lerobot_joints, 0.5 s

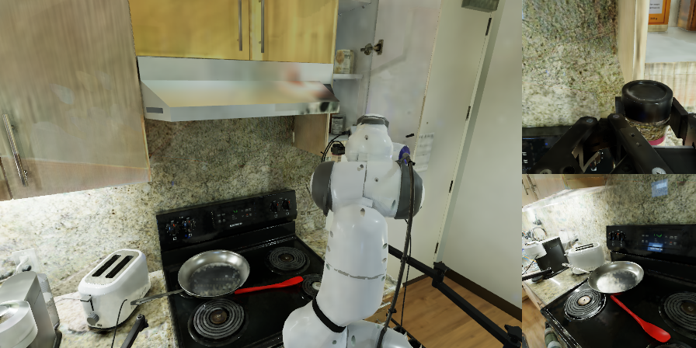R joints -38 6 -5 -97 92 135 80, 638 -420 640, 99 3 -14, 3 -100 -3, 45. Camera -326 309 903, 89 -34 -31, -36 -93 0
{"j1.pos": -37.9, "j2.pos": 5.6, "j3.pos": -5.1, "j4.pos": -97.3, "j5.pos": 92.5, "j6.pos": 135.3, "j7.pos": 79.7, "grip.pos": 51}

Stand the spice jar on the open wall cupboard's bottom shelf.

{"j1.pos": -42.3, "j2.pos": 6.1, "j3.pos": -7.2, "j4.pos": -88.0, "j5.pos": 81.0, "j6.pos": 136.3, "j7.pos": 93.1, "grip.pos": 6}
